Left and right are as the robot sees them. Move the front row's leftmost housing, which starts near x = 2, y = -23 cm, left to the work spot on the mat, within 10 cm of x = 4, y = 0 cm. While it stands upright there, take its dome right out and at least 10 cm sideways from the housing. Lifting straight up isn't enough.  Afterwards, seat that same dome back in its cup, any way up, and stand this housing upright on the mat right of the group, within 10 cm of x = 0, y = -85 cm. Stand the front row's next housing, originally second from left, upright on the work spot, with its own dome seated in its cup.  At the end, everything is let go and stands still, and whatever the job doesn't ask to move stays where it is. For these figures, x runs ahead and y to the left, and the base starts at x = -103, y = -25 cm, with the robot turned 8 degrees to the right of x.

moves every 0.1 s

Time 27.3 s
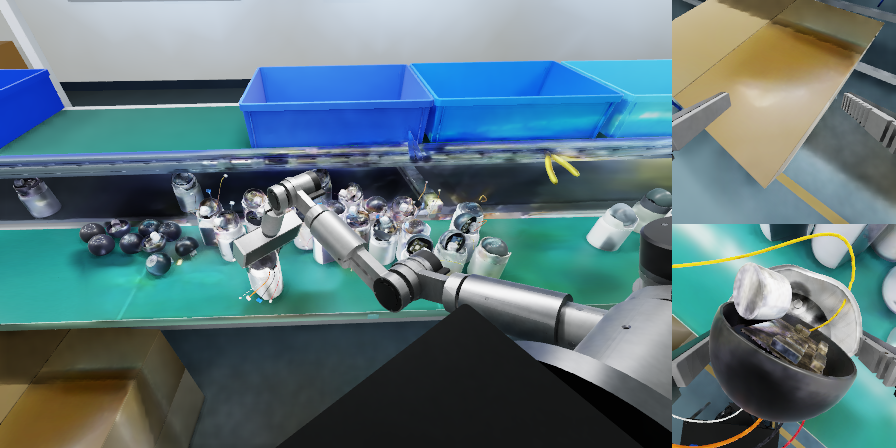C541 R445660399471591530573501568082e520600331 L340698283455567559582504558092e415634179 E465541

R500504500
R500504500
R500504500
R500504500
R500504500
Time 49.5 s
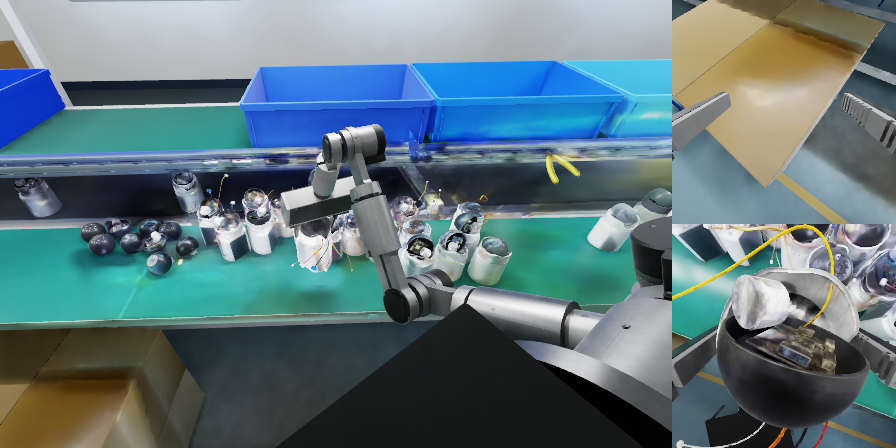C541 R483630401483591537592501539084e525605330 L340698283455567559582504558092e415634179 E465541

R542468502
R542468501500502500490
R541468502
R541468502
R542468502501501500490
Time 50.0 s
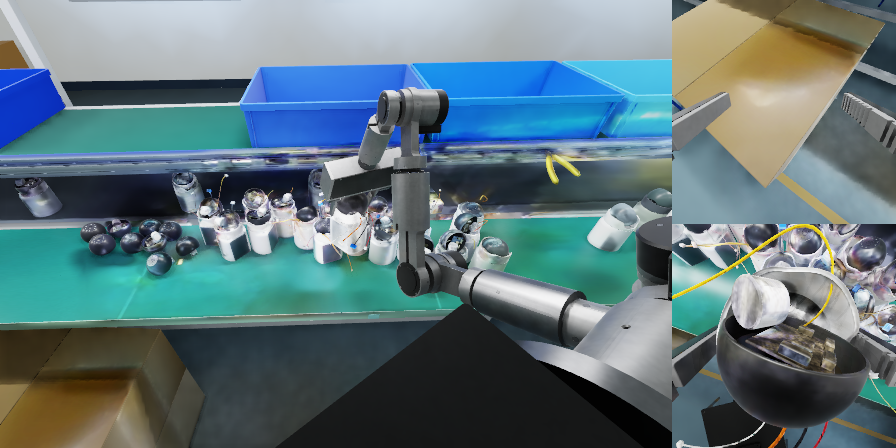C541 R506614402484591538593501538084e532602340 L340698283455567559582504558092e415634179 E465541

R542467502501502500490
R524481501
R506494501
hold
hold
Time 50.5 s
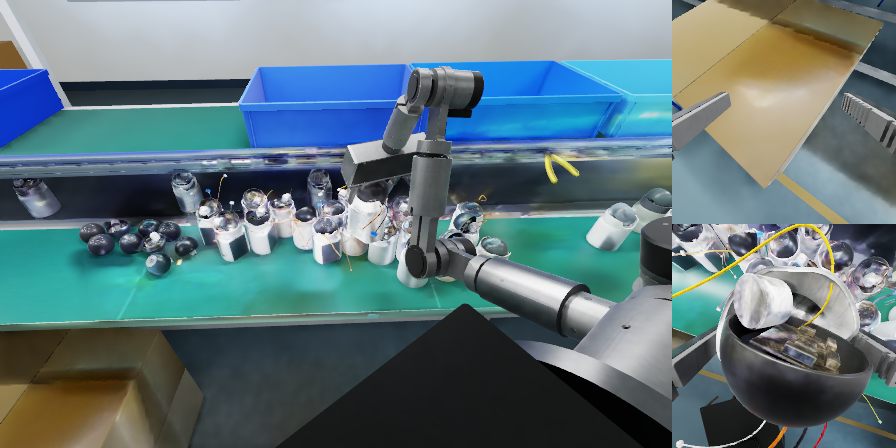C541 R514608402485591538593501536084e537599346 L340698283455567559582504558092e415634179 E465541

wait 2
R508501506e504499503
R529504522498502499490e515497511
R559507540497504497490e529493521
R588509551497506496490e544490526
R612509553497506497490e556486528
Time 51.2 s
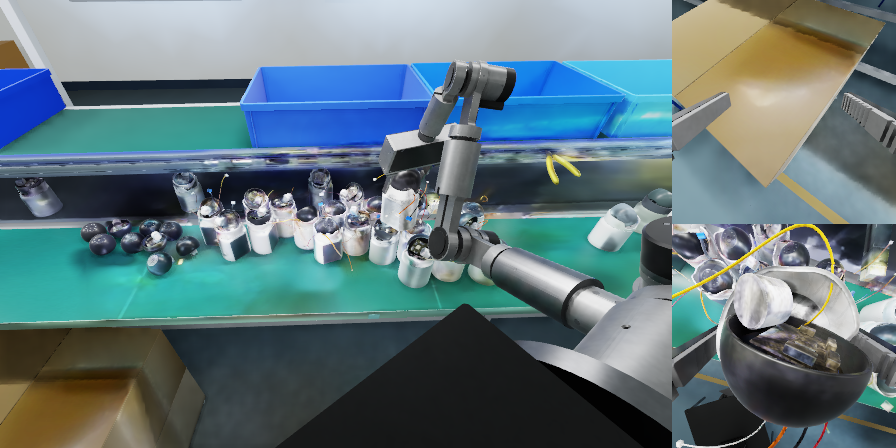C541 R543611420490593535595498532084e550595354 L340698283455567559582504558092e415634179 E465541

R629508547497506498490e565481527
R637506536498505500490e571477522
R637503523500504502490e574475514
R629500510502503503490e572474506
R613498499503501503490e565475499
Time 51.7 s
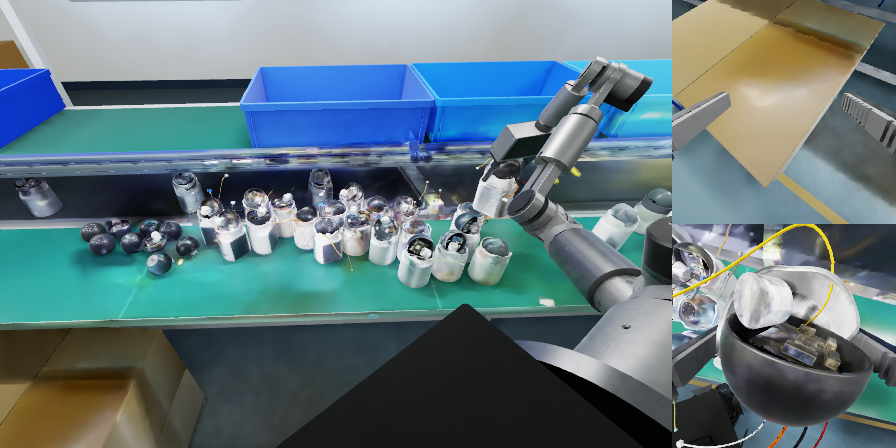C541 R611614434490593535596500527084e585585362 L340698283455567559582504558092e415634179 E465541

R592496493505500503490e555478494
R567495492505500502490e541483493
R539496495503501501490e524489495
R515498498e509495498
R502499499
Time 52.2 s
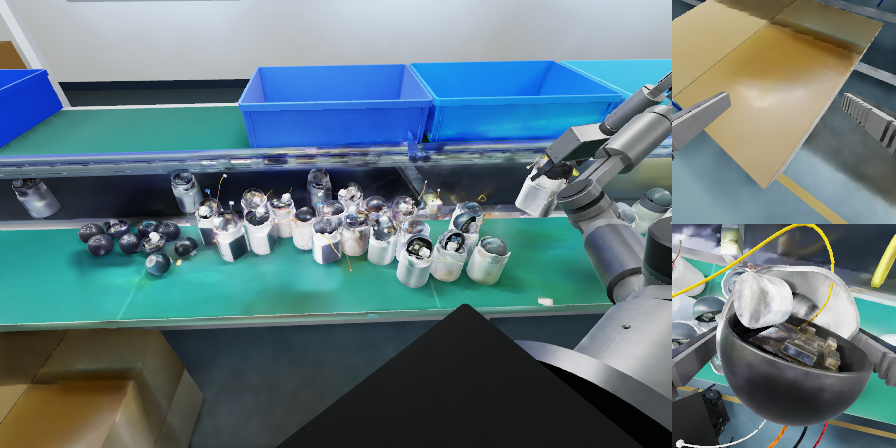C541 R635612432488591540596501526084e601578360 L340698283455567559582504558092e415634179 E465541

hold
hold
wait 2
R502506501
R504511501
R504513501
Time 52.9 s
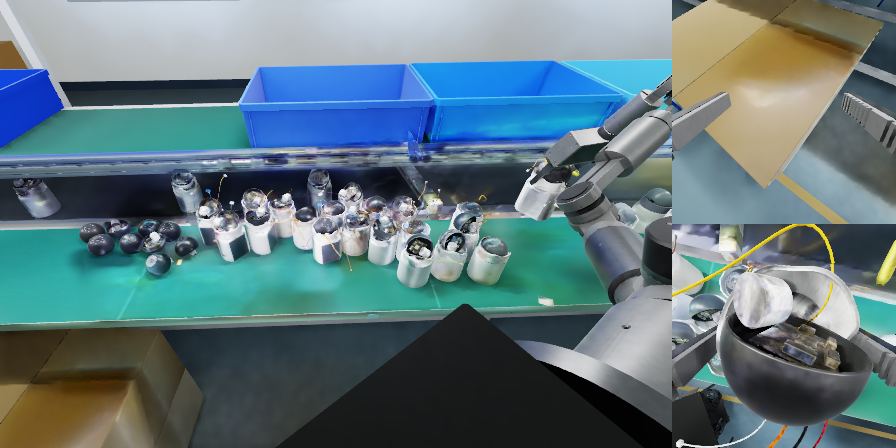C541 R636616432488591540596501527084e602580359 L340698283455567559582504558092e415634179 E465541

R503513502e511509491
R503513502e512509490
R505513500
R503511500
R503511501
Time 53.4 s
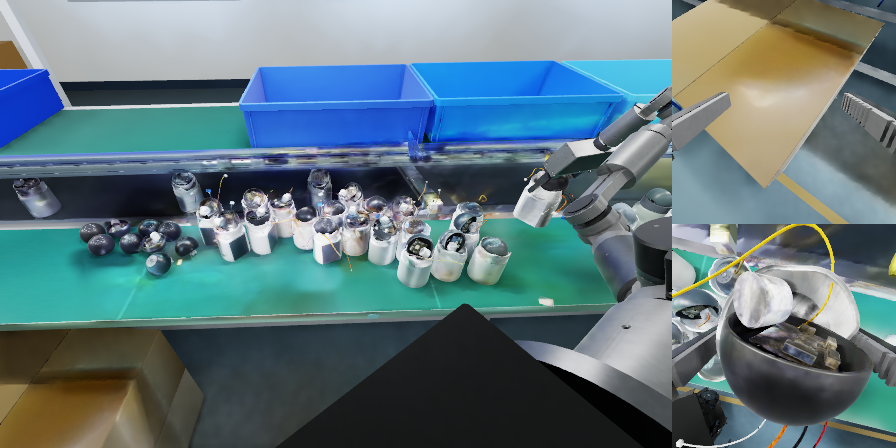C541 R638622432488591540596501527084e605584356 L340698283455567559582504558092e415634179 E465541

R503512502
R503513502
R504513501e507505494
R504513501e507505493
R504513501
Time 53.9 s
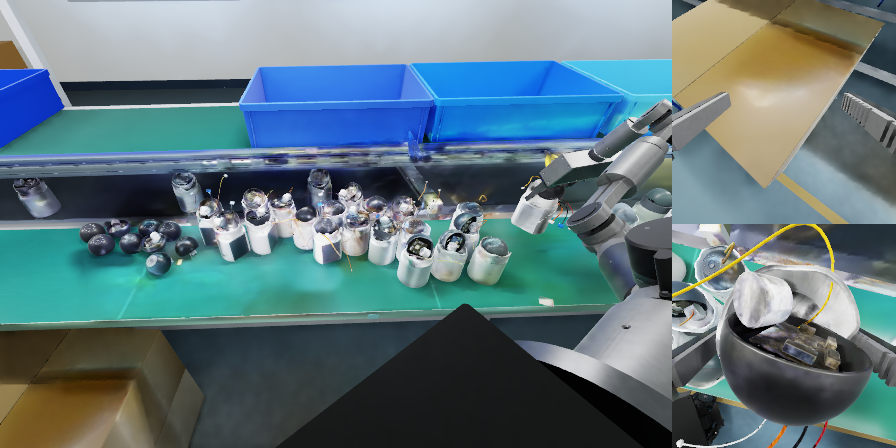C541 R639630433487591540596501527084e607586354 L340698283455567559582504558092e415634179 E465541

R503510501
R503510501
R503513501
R503514501
R503513502
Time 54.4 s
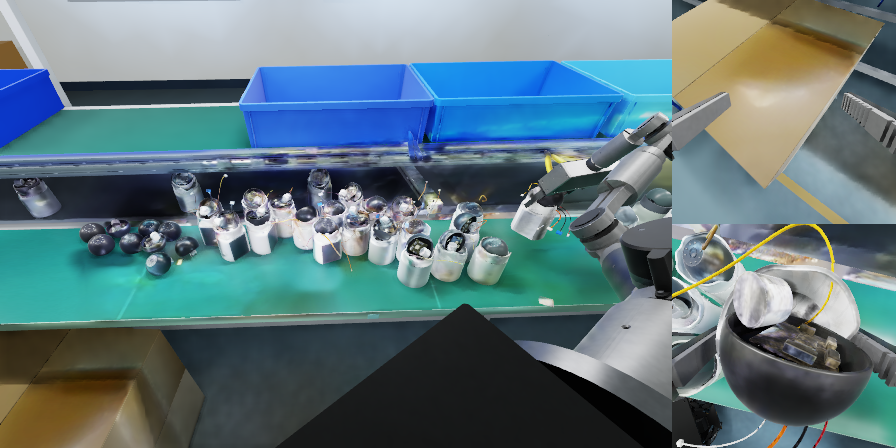C541 R641636433488591540596501527084e608588352 L340698283455567559582504558092e415634179 E465541

R504513502
R504513501
R503510501
R502510501
R503512501
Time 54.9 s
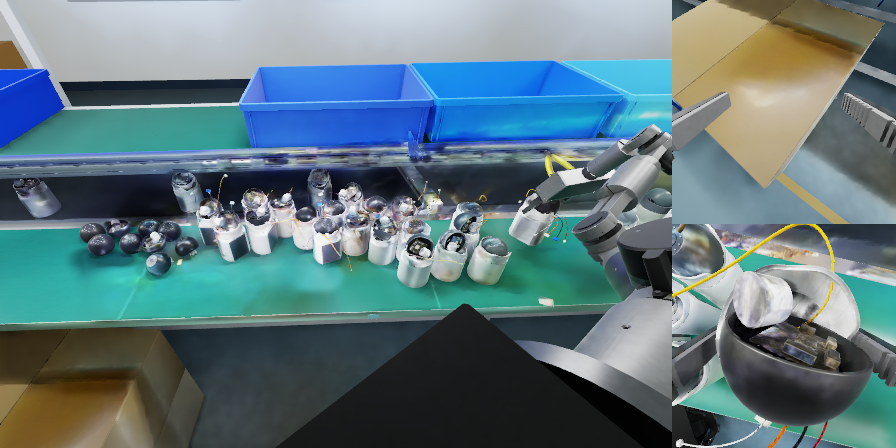C541 R643643434487591540596502527084e609589351 L340698283455567559582504558092e415634179 E465541

R504513501
R504513502
R504512501
R504511501
R503510501
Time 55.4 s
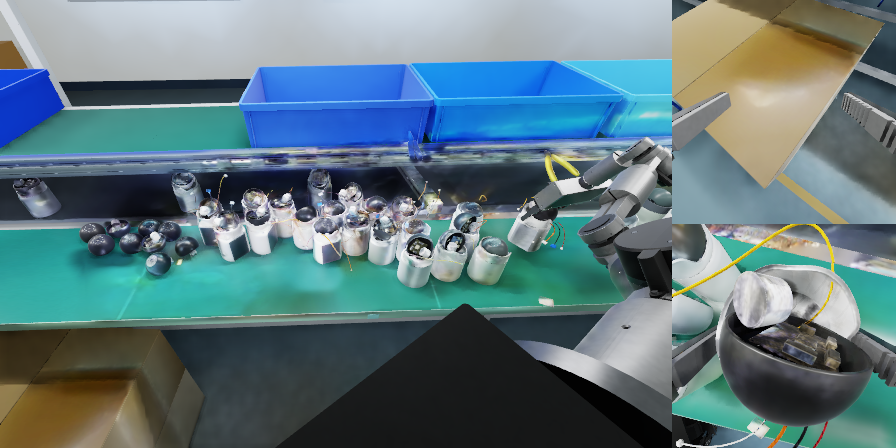C541 R644650435487591540596502527084e611589350 L340698283455567559582504558092e415634179 E465541

R502505501
R502505501
R502507501
R502507500
R502506500
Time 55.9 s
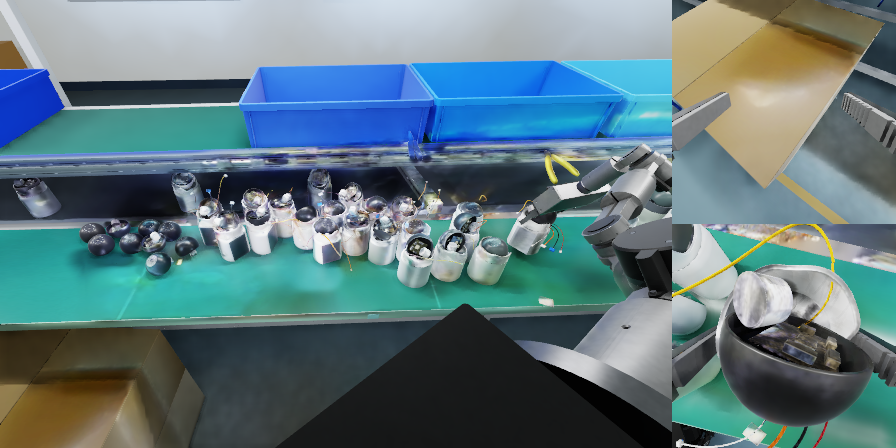C541 R645653435487591540596502527084e612589349 L340698283455567559582504558092e415634179 E465541

R502506501
R502506501
R502504500
R501504500
R501504501
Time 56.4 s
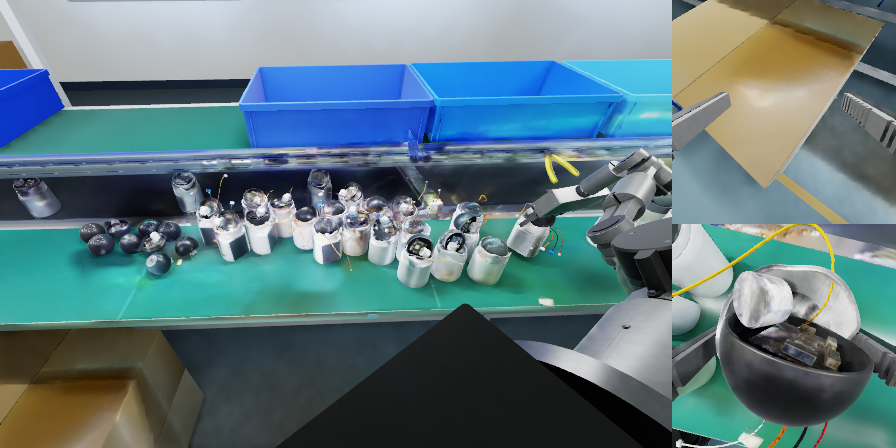C541 R646656436487591540596502527084e613588348 L340698283455567559582504558092e415634179 E465541

R501503501
R502503500
R501504500
R501504500
R501503500
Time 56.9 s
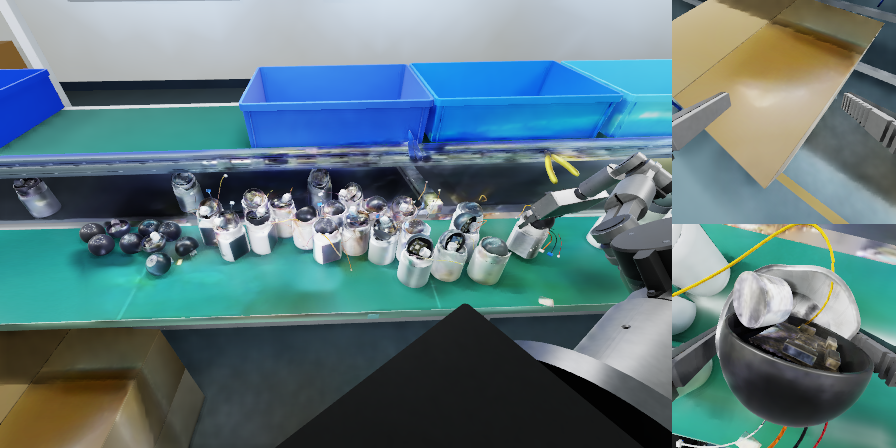C541 R646658436487591540596502527084e615587348 L340698283455567559582504558092e415634179 E465541

R502503501
R502503501
R502503500
R501503500
hold
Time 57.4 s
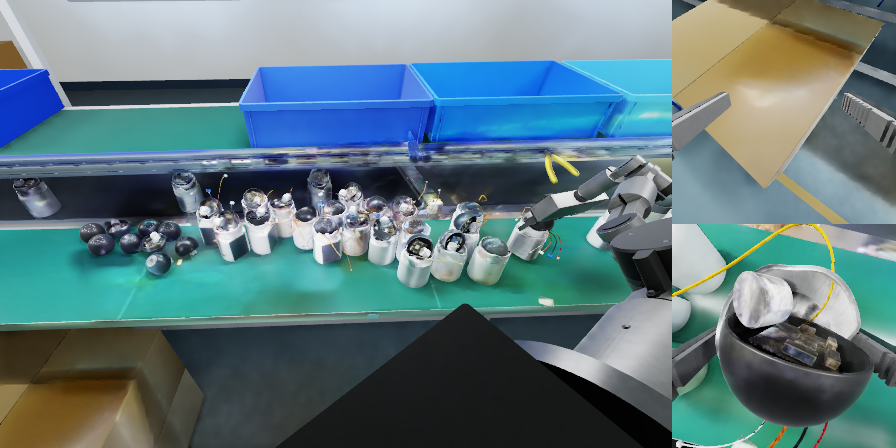C541 R647660436487591540596502527084e616586348 L340698283455567559582504558092e415634179 E465541

hold
hold
hold
R500501500
R500503500
R500504500
